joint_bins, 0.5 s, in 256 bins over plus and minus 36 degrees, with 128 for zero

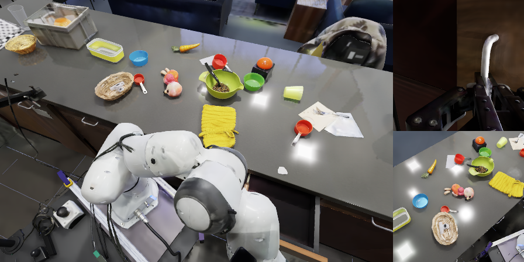R joints -63 57 -36 -106 80 88 -73, 140 -500 -103, 82 25 -52, 50 15 85, 10. Camera -36 -342 796, 43 35 -83, 63 -78 0

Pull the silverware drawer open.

131 129 125 128 129 127 129 0
